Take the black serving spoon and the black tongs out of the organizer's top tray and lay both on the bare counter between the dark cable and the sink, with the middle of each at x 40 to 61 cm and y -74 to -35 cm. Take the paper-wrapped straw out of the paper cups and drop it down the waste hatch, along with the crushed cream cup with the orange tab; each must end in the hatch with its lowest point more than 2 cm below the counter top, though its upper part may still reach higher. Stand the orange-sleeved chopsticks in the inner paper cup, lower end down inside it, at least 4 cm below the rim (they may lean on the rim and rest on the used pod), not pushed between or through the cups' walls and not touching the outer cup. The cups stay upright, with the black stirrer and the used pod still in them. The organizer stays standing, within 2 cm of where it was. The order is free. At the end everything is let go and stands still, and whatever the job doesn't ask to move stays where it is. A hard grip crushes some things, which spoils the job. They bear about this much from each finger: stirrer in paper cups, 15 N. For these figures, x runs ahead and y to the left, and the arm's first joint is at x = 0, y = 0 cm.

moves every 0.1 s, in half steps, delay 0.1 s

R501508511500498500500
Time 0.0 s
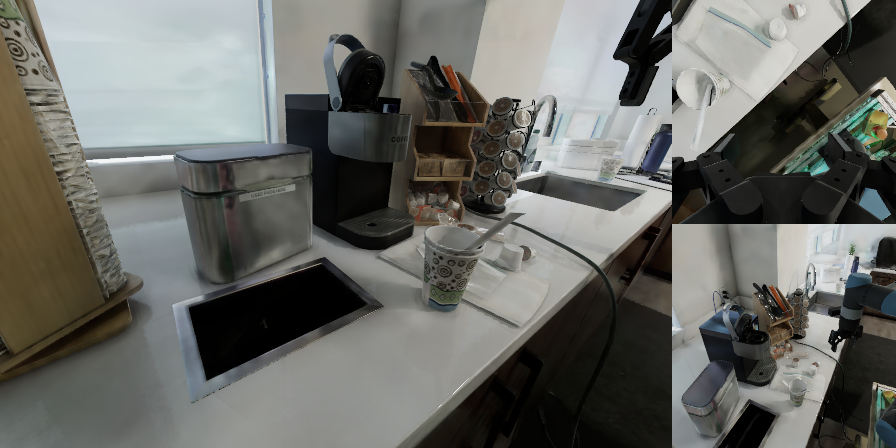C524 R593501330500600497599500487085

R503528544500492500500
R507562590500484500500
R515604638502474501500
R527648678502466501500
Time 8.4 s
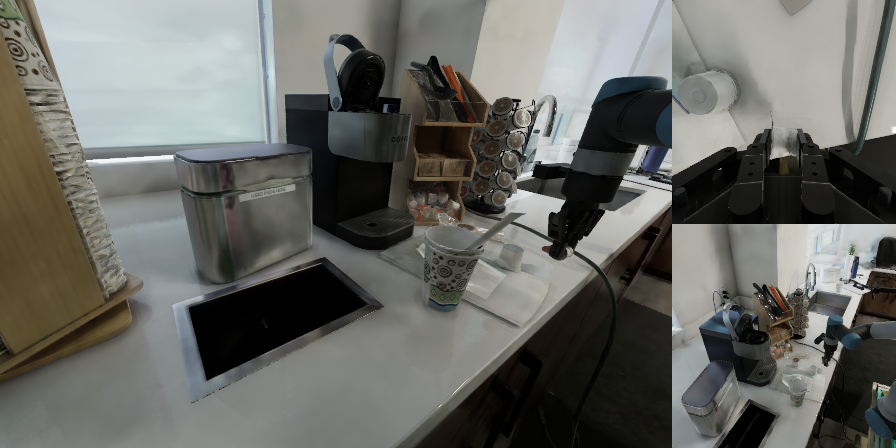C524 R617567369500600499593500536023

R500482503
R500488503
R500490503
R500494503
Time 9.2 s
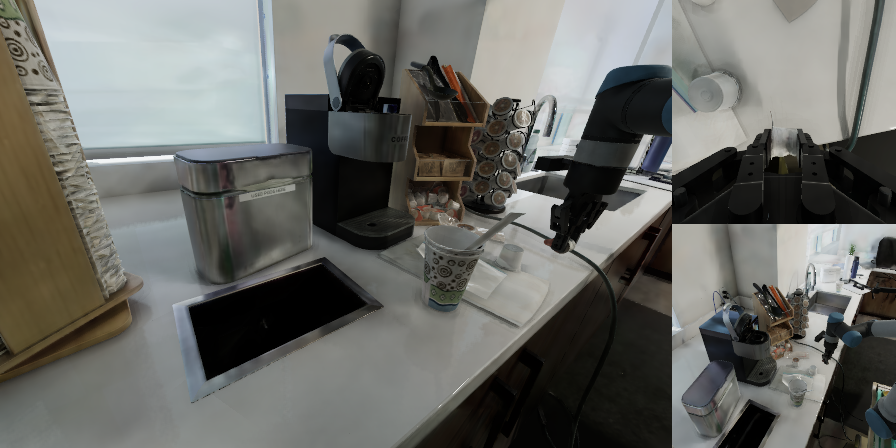C524 R617563369500600500593500536023

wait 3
R494500501
R478492505500502500500
R451482510501504498500
R419468515503508500500
R383452519504510498500
R347438516504514498500
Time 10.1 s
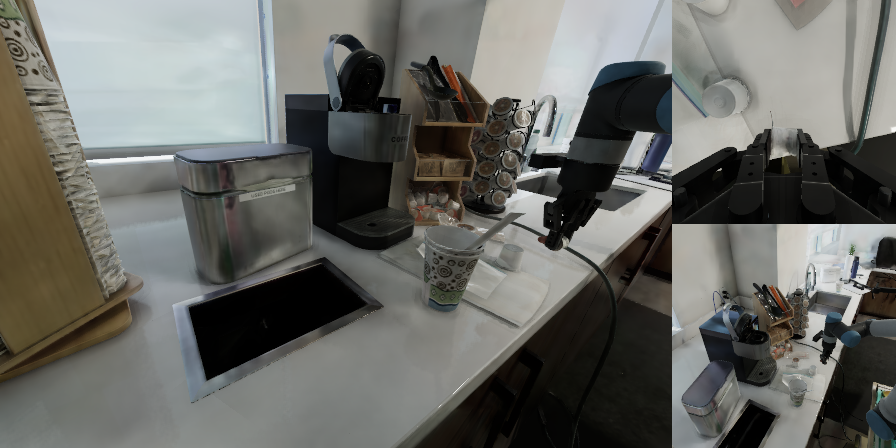C524 R612562370500600501594500535023

R314426508506516499500
R286416495506518499500
R263408479507520501500
R311426477504516501500
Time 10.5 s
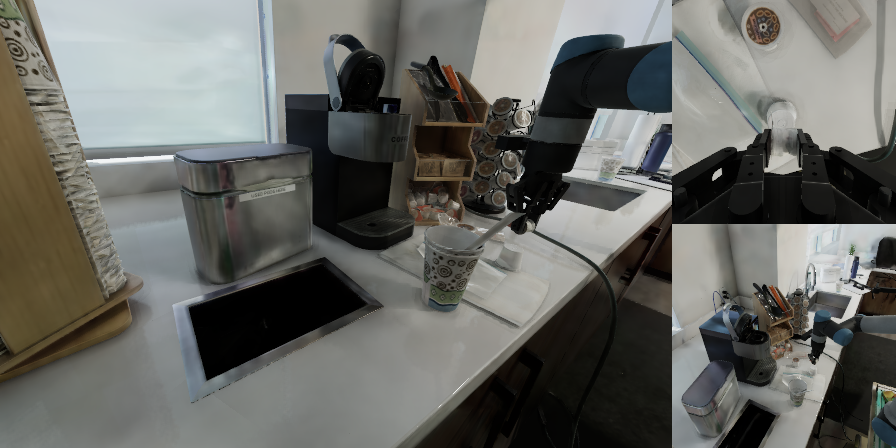C524 R592553371501600503596499528023

R302422459506516502500
R291418441506516502500
R273410418506518505500
R319428429505514504500
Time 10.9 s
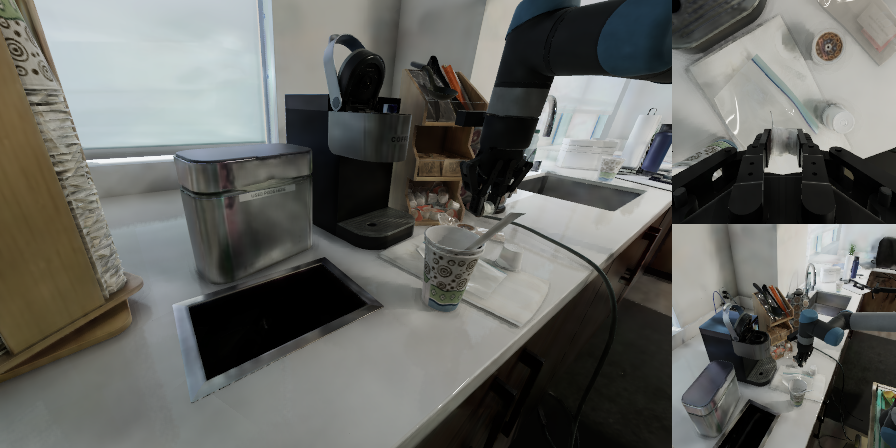C524 R571545368500600505597499522023

R314426412505516504500
R318426398503516505500
R316422384505516507500
R322424373505516507500
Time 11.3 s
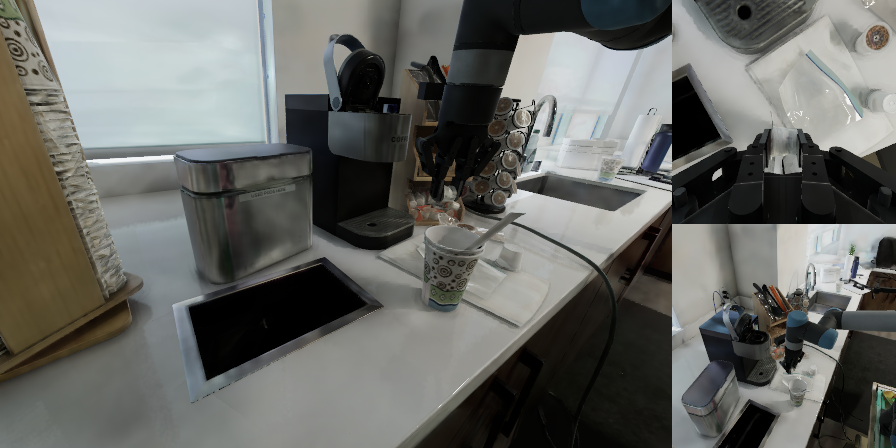C524 R545534357499600508599500515023

R341430375503514505500
R370442391503512505500
R405456414502508504500
R438472443
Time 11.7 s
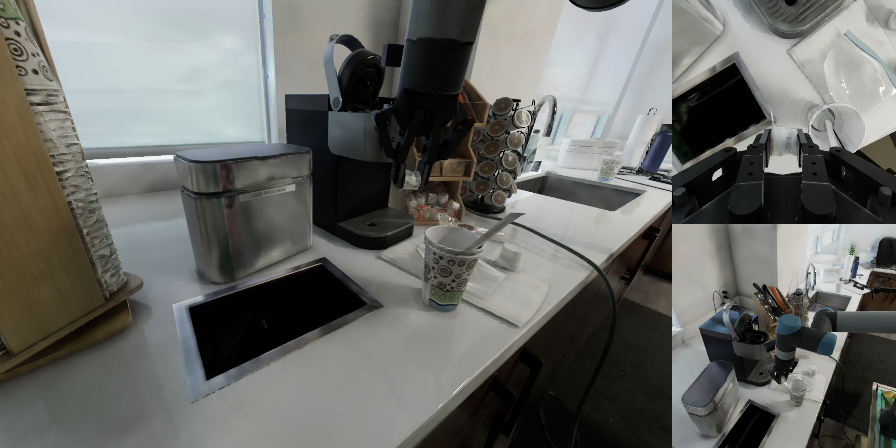C524 R525526343496599510600503509023

R465484467
R481492482
R489496491
R494500495
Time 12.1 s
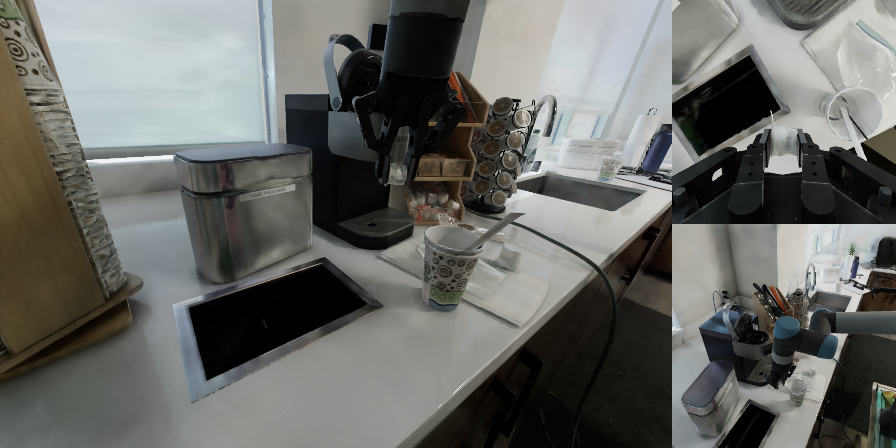C524 R520523338495599511600504507023

R497500497
hold
hold
hold
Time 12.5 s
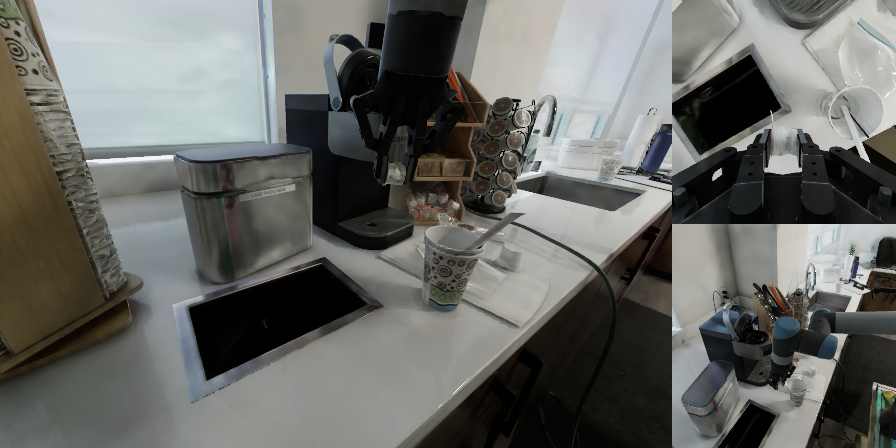C524 R519523338495599511600504507023

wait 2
R485516506498502499500
R444558519494506498500
R391618533490514497500
R342684540485520496500
R363664534487518497500
R351698526487520497500
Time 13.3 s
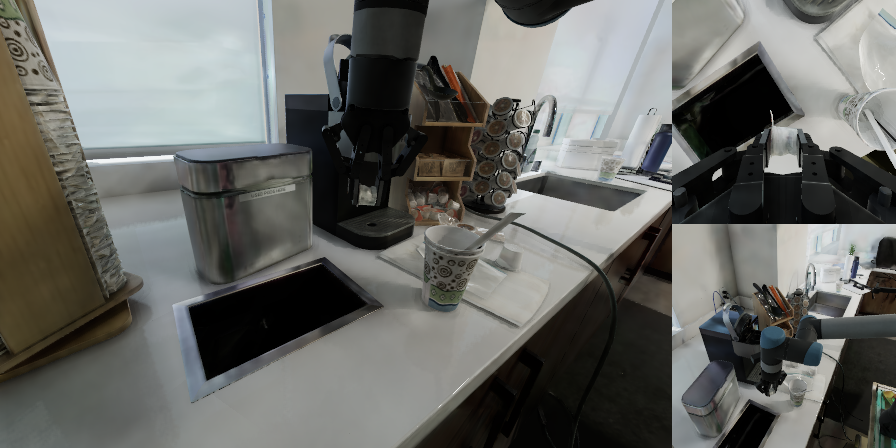C524 R509535341498600507600502502023

R358706517487520497500
R378688508488518496500
R412640504491512498500
R446590500494508498500
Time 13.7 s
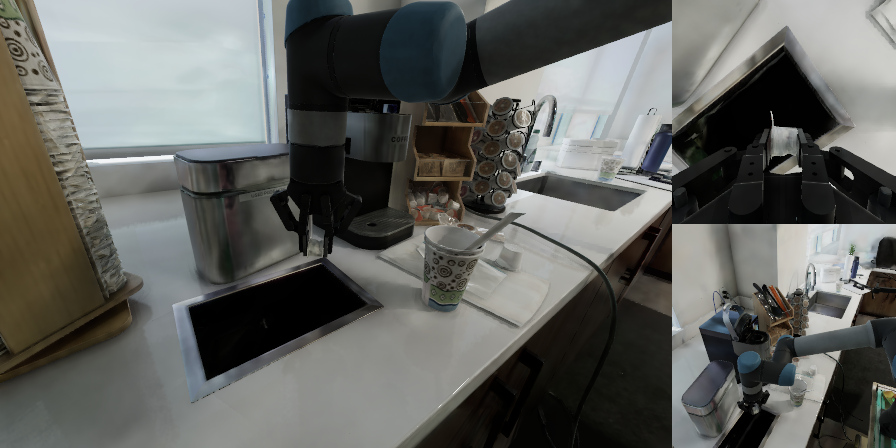C524 R494555343499600502600501495023

R470550499
R484524500
R492512501
R494504501
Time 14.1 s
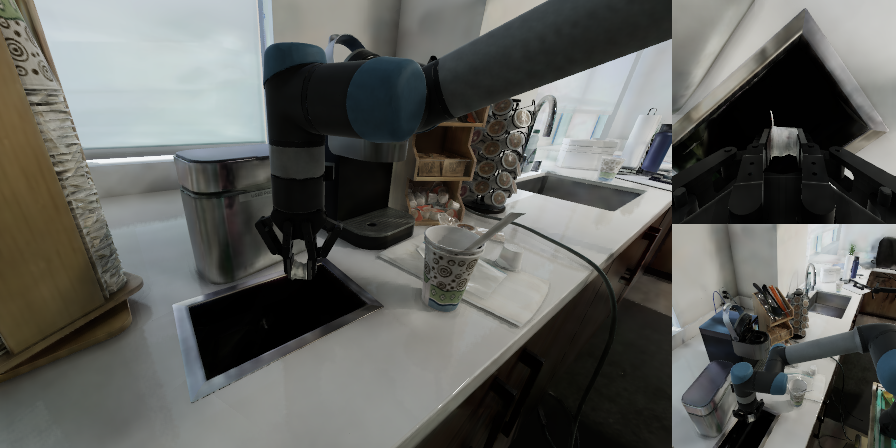C524 R487566344501600500600499492023

R497502500
hold
hold
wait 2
R503492500500500500521
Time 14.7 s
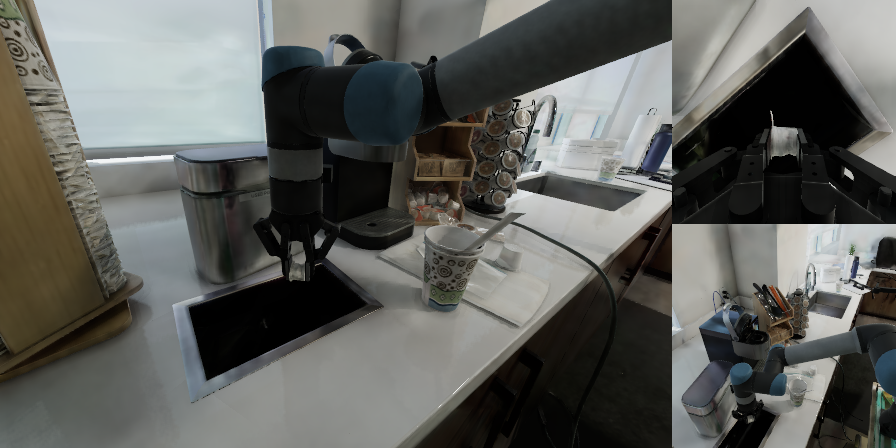C524 R487567344500600500600500492023

R503486500500500500521
R503486500500500500521
R503486500500500500521
R500488500502500501508
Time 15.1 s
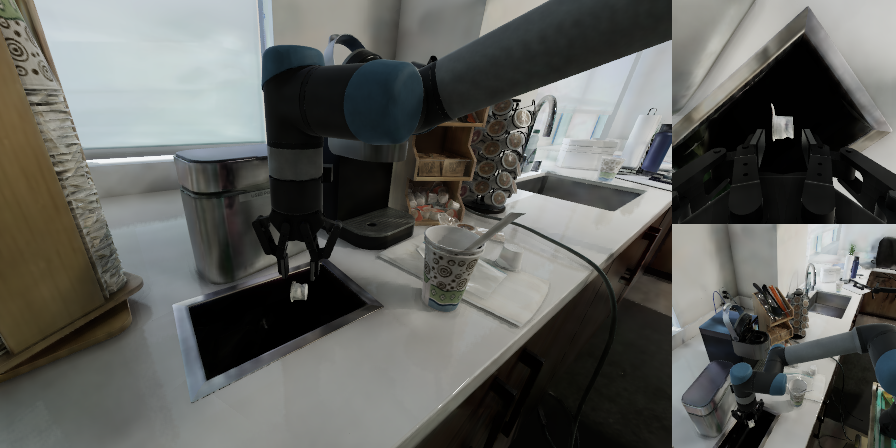C524 R487566343500600499600499492041

R500490500
R500490500
R502492501
R502494501
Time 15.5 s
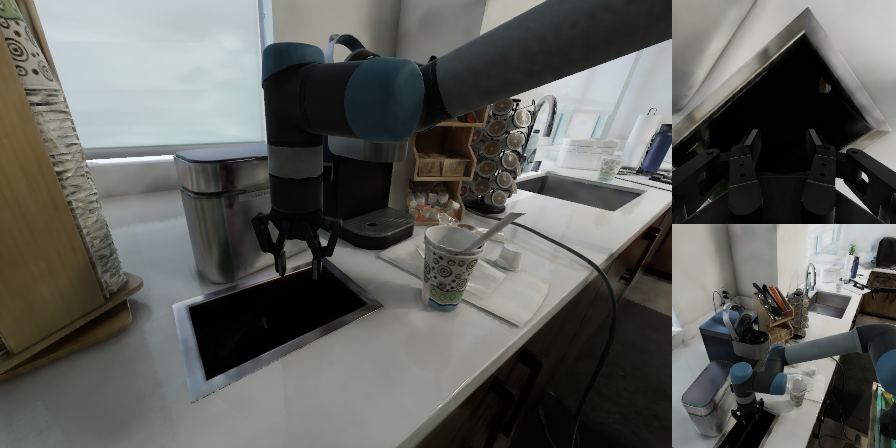C524 R487566343500600500600500492045

R502496501
hold
hold
hold
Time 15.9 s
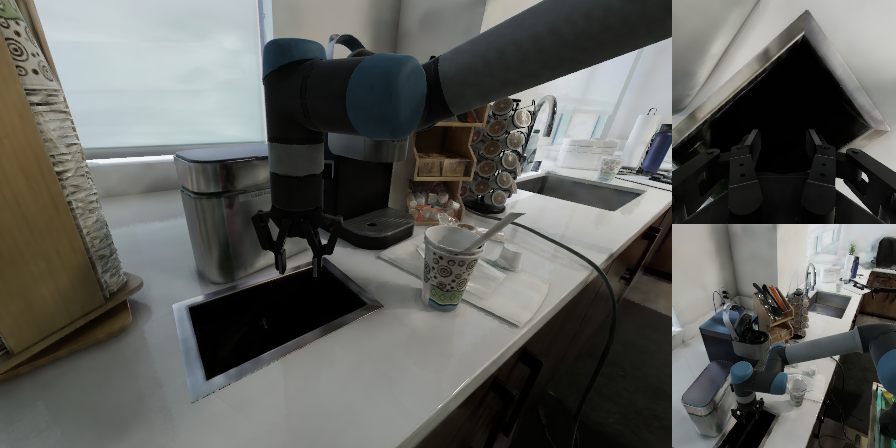C524 R487565344500600500600500492045

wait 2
R510492500
R537464502498496499500
R577424500498492499500
R626384496498488499500
R673350485500484500500
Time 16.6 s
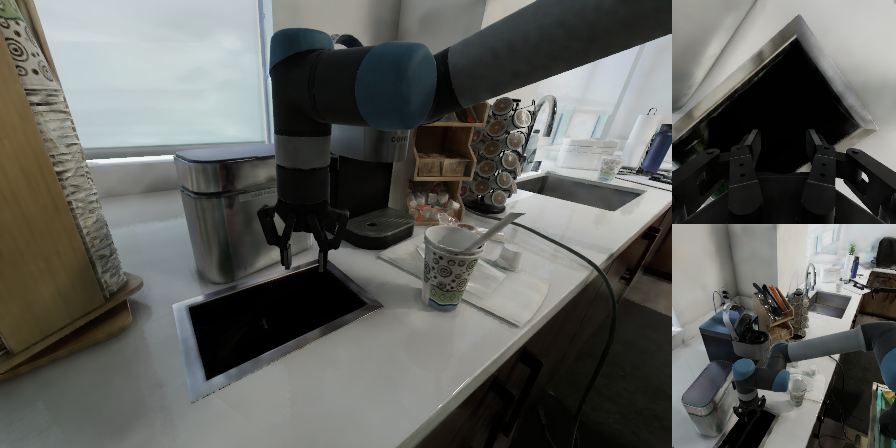C524 R491561344500600500600500493045

R714332469500480500500
R675368471500484500500
R690372455500482500500
R697382440500482500500
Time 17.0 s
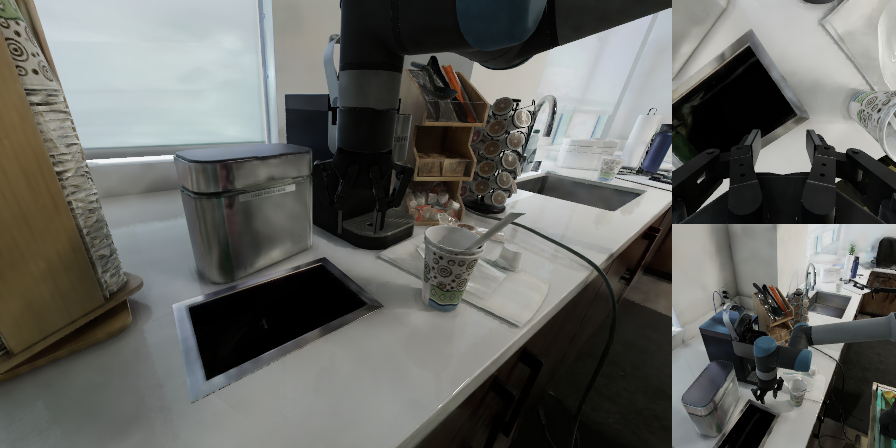C524 R510544342500600500600500499045

R709390424500482500500
R706404416498482499500
R682426417498484499500
R639450432498486499500
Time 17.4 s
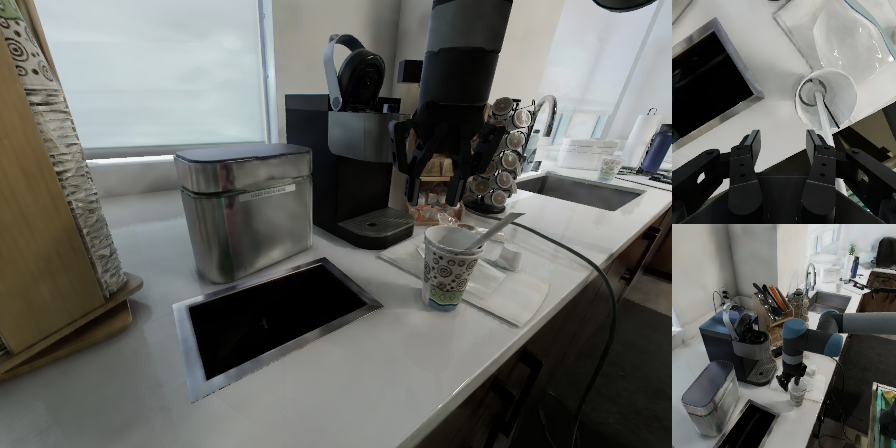C524 R536529334500600500600500508045

R592470453500492500500
R554486471
R527494486
R513498493
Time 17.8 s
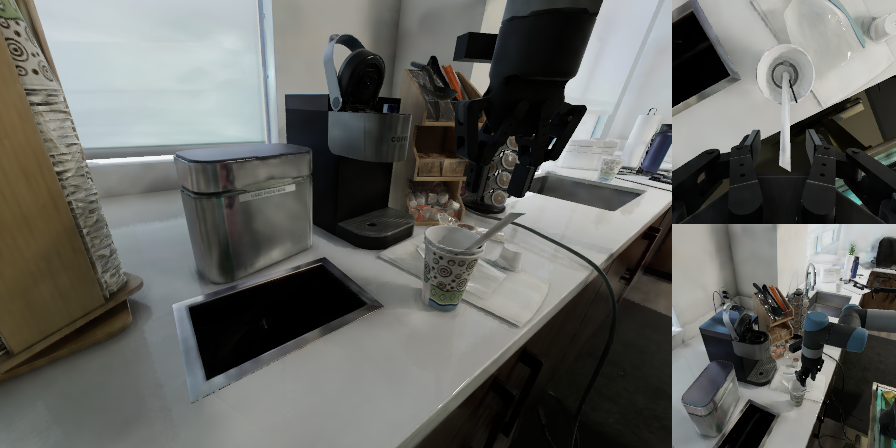C524 R549524327500600500599500512045

R505500497
hold
hold
hold
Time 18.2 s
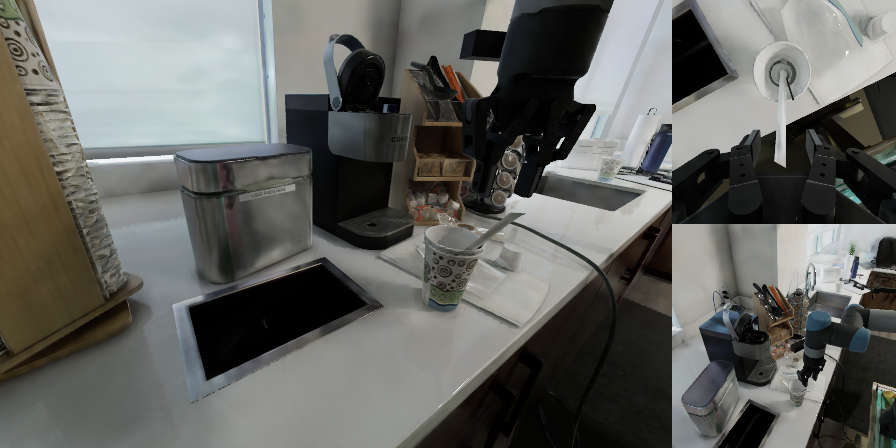C524 R550524327500600500599500512045

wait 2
R500510497498502499491
R499520494500504500491
R498528490500506500491
R498532490500506500490
R496532489500506500500
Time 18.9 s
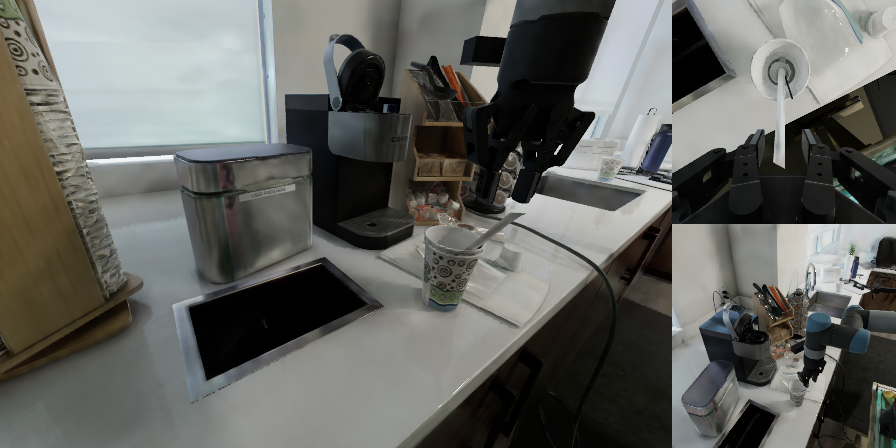C524 R550526326500600500599500511037

R496530489
R495526491500504500500
R496524492
R497522495
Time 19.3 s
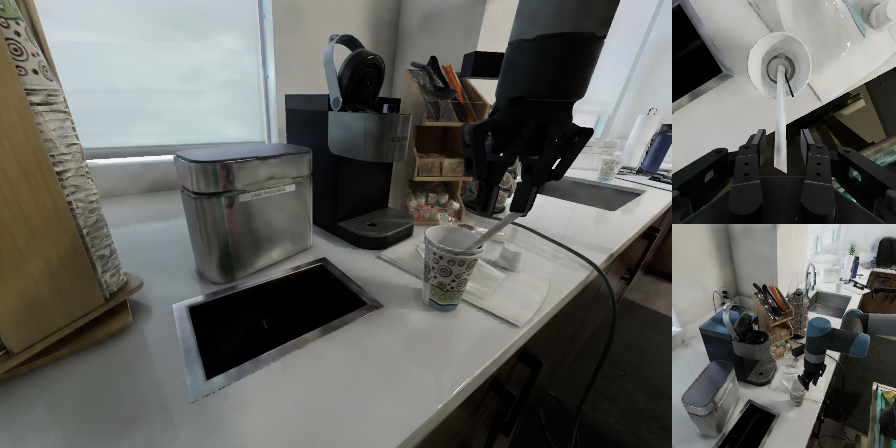C524 R550529325500600500600500508035

R497522497
R497520497
R497520497
R497518497
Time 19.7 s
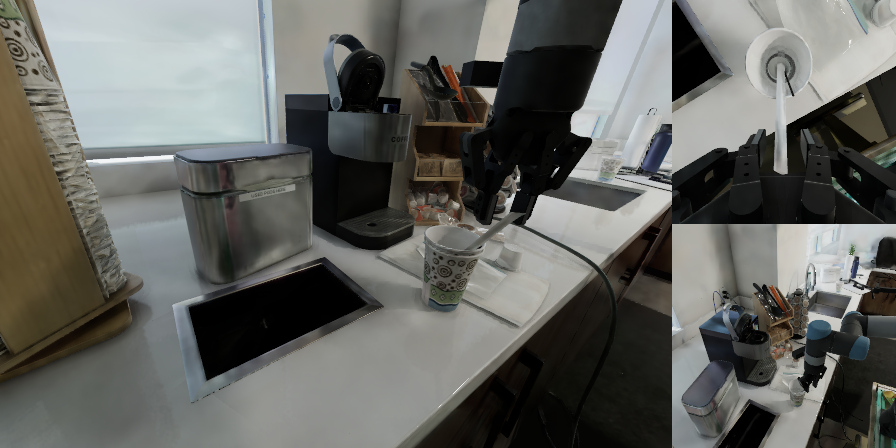C524 R550531324500600500600500508035

R497518497
R496516499
R496514499
R496514499500502500500
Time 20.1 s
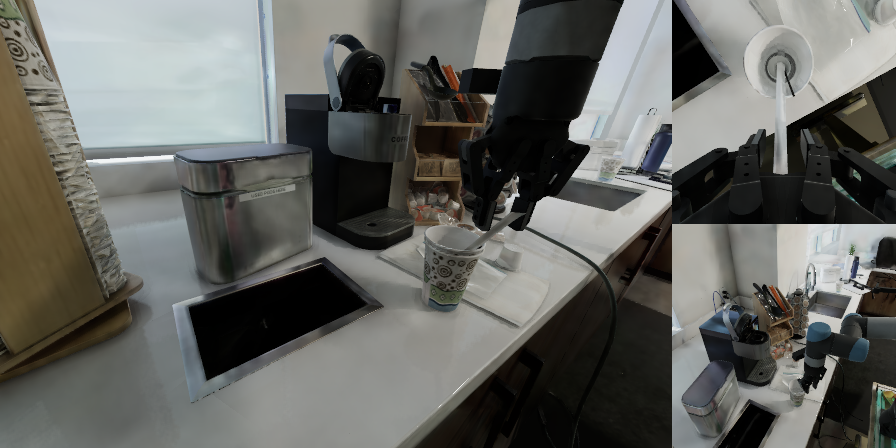C524 R550533324500600500600500508035

R496512499
R496512499
R498512499
R498512499
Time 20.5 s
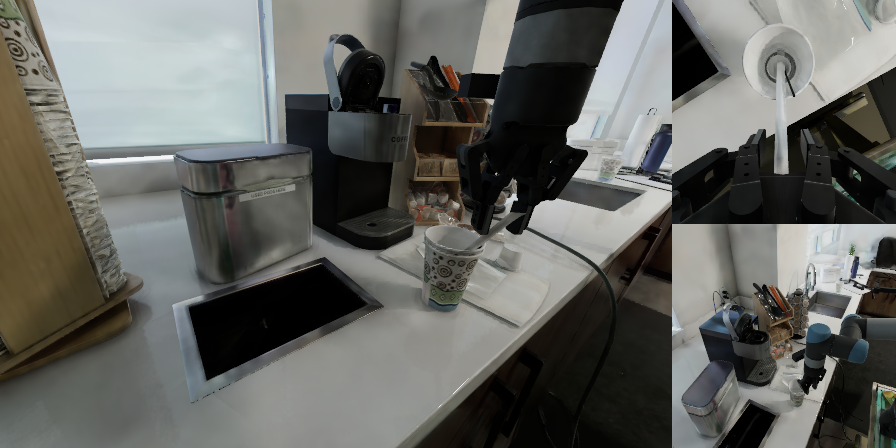C524 R550534324500600500600500507035

R498512499
R497510500
R497510500
R496510499
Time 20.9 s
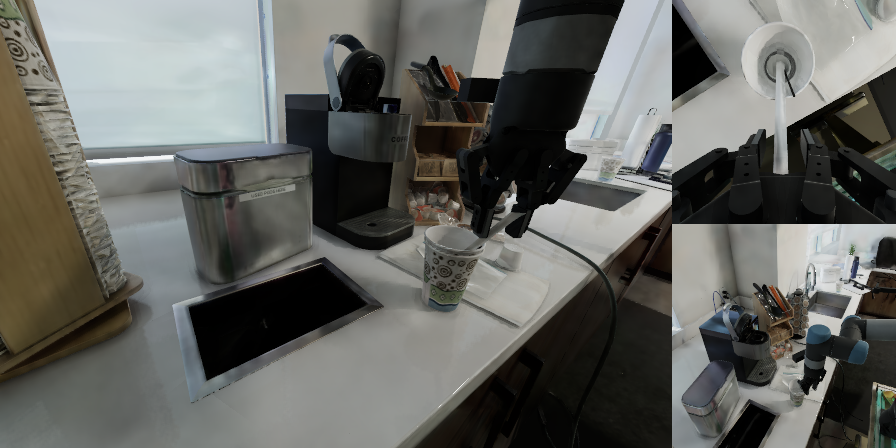C524 R550535324500600500600500507035

R496510499
R496510499
R497508500
R497506500
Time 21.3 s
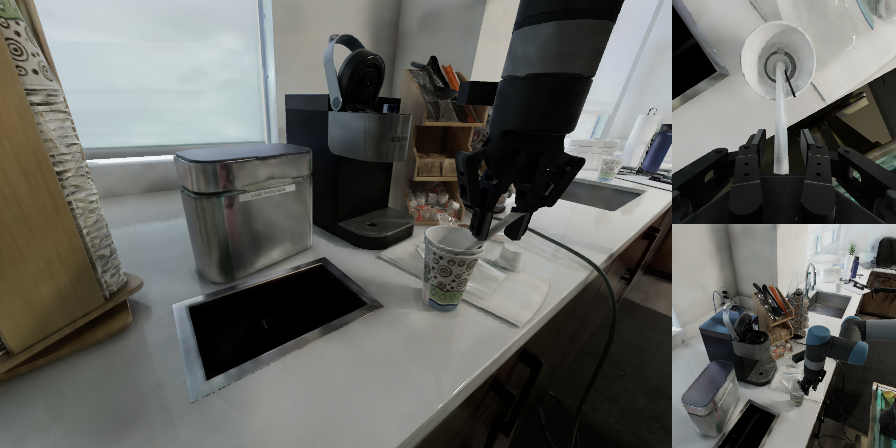C524 R550536324500600500600500507035

R497504500
R497504500
R497504500
R498504499
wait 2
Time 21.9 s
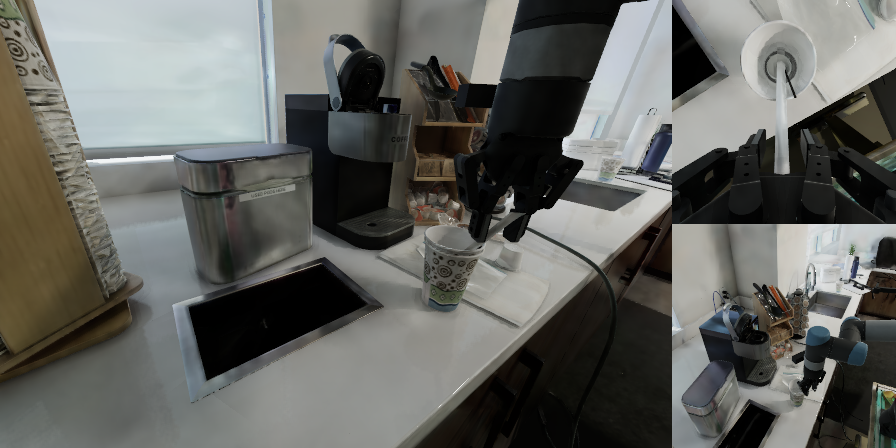C524 R550537324500600500600500507035

hold
hold
hold
R500498500500500500471
R500498500500500500471
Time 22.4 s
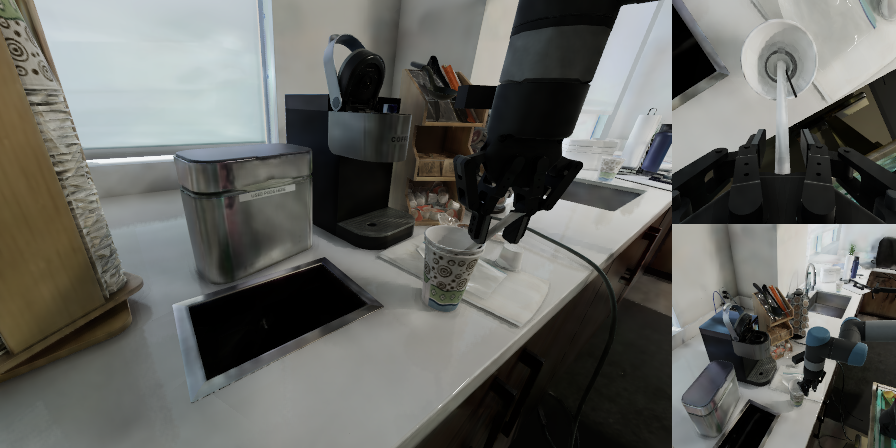C524 R550537324500600500600500507035

R500498500500500500471
hold
R500498500500500500486
hold
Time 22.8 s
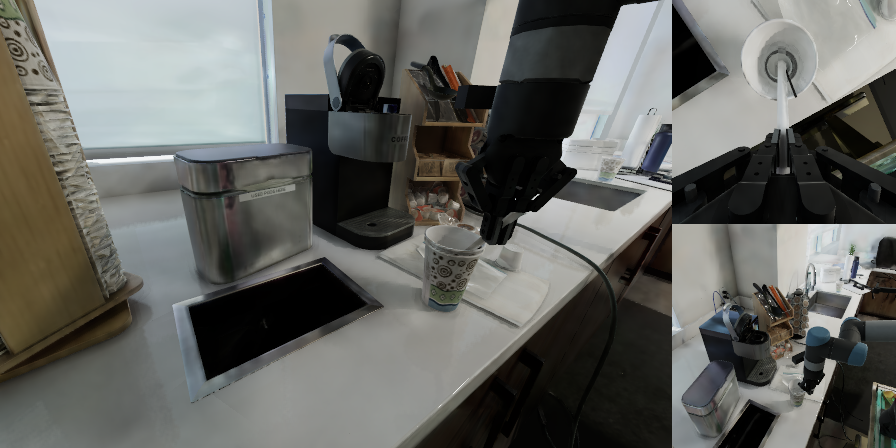C524 R550537324500600500600500507006

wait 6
R499490494
R502480488
R501470483
R502462478
R502458476
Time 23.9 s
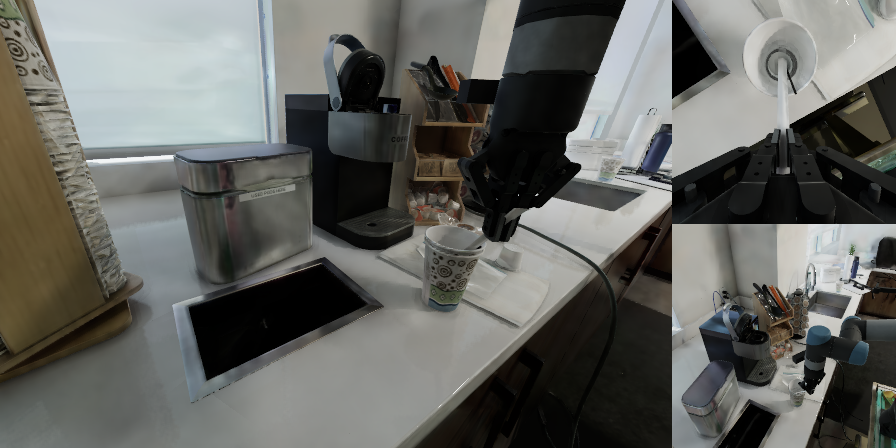C524 R550535323500600500600500507006

R503458474
R503456474
R503458474
R502456478
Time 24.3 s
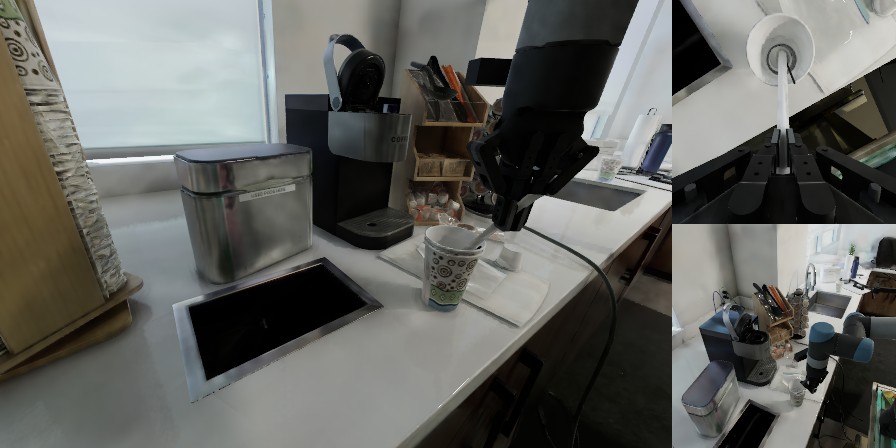C524 R550530320500600500600500507006

R501454486
R500452490
R501450493
R501450496
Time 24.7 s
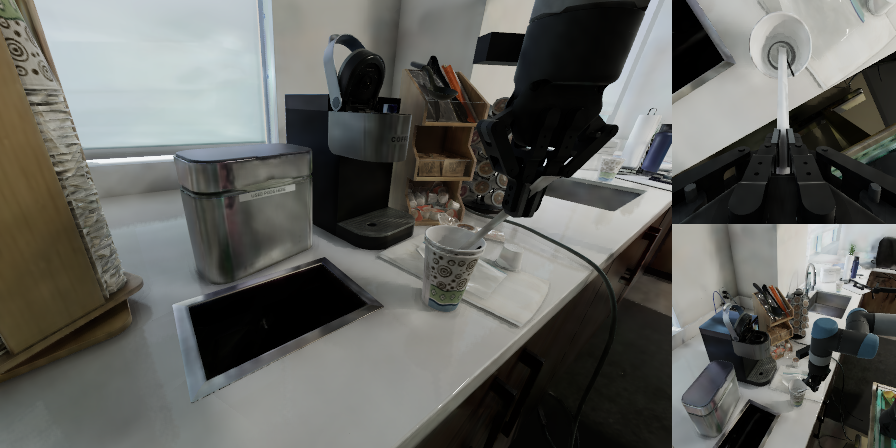C524 R550525318500600500600500507006

R501448496
R501448496
R501450496
R500450497
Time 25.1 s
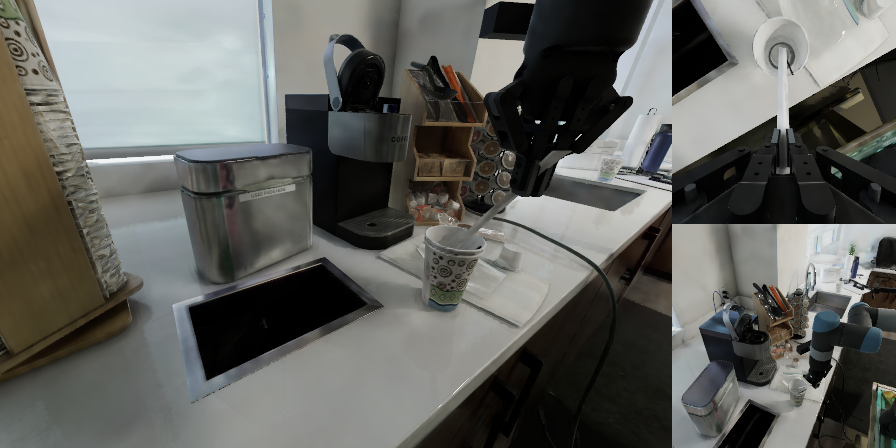C524 R550519317500600500600500507006

R501450498
R501450498
R501448498
R501448498
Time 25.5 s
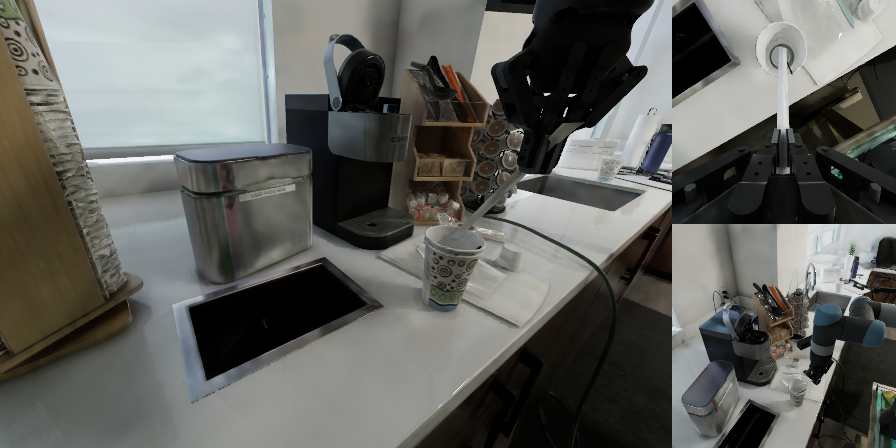C524 R550513317500600500600500507006

R501448498
R500448500
R500450500
R500462500
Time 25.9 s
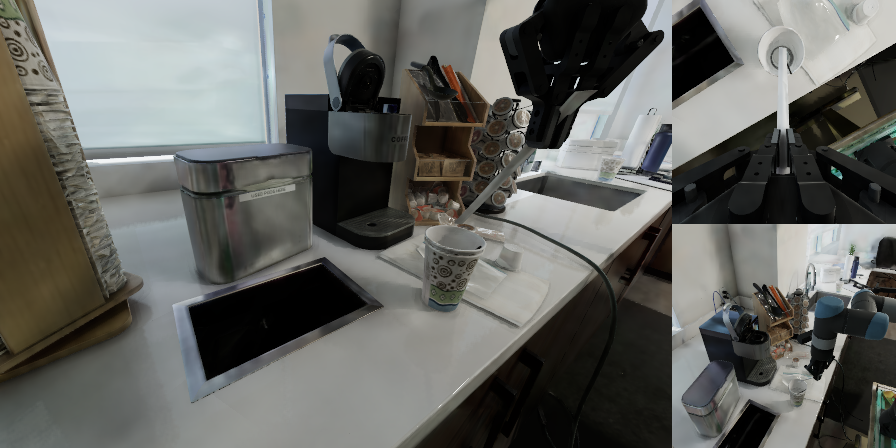C524 R550507317500600500600500507006

R500476500
R500488500
R500496500
hold
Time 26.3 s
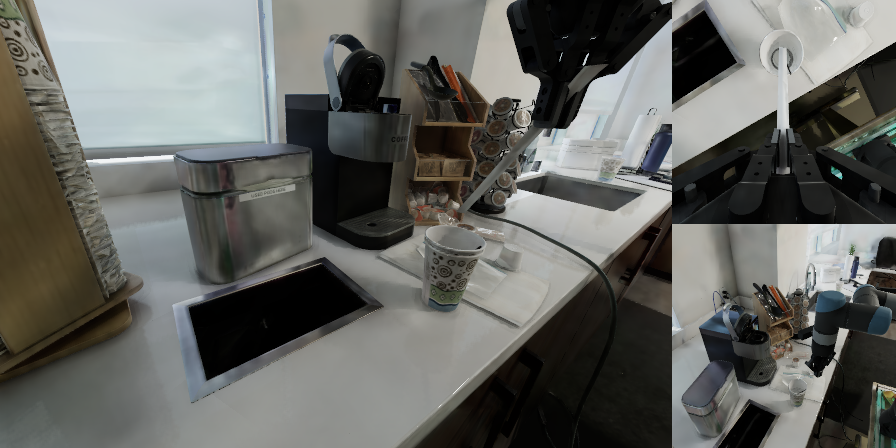C524 R550503317500600500600500507006

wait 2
R492502504499502502500
R473504512497510503500
R443510523495520506500
R407516536492534509500
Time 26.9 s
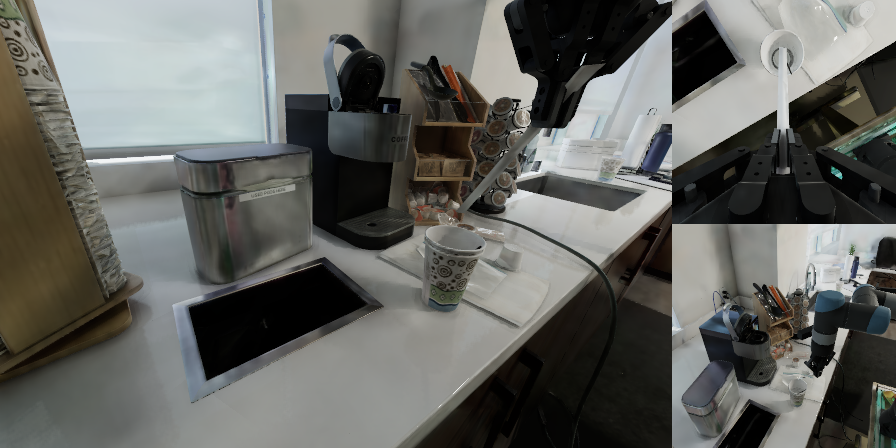C524 R549503317500600499600500506006

R372526548488546511500
R338538558484558513500
R312550565480566515500
R291564566476572514500
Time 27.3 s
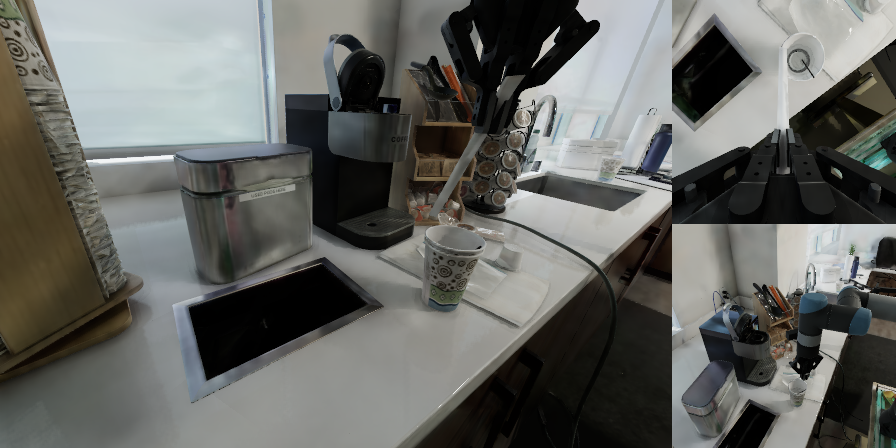C524 R536506323495600496599504488006

R281578563473574514500
R279590559470576512500
R285598551468574511500
R301600541468568508500
